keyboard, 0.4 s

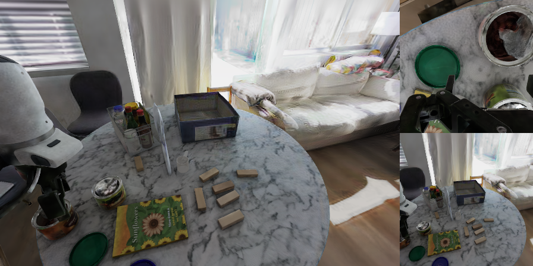R -331 397 254, -5 100 -5, -53 2 85, 88. Camera 504, 0 57 82, 100 -1 0

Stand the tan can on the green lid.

> a15 f6 w9 q2
